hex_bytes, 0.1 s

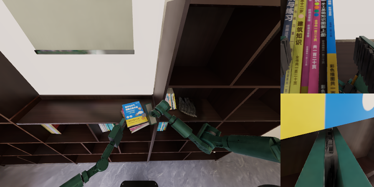R 63 677 509, -11 80 60, -29 -60 75, 0. L -127 677 422, 33 0 94, 1 -100 0, 60. Base. Camera 1117, 0 66 75, 100 -1 0

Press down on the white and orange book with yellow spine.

82D7F97FD8077FB802FFF800800800800800800465800800800
